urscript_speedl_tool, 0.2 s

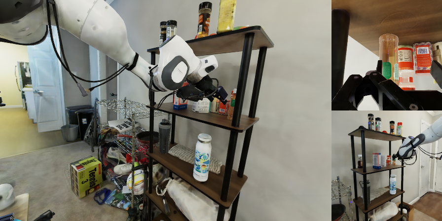R 243 79 606, 71 60 36, -45 0 90, 72. Camera 167, 1 22 98, 100 -4 0

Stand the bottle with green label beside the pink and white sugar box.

speedl(in_tool([0.000, 0.000, 0.000, 0.00, 0.00, 0.00]), a=5)
rq_move(48)
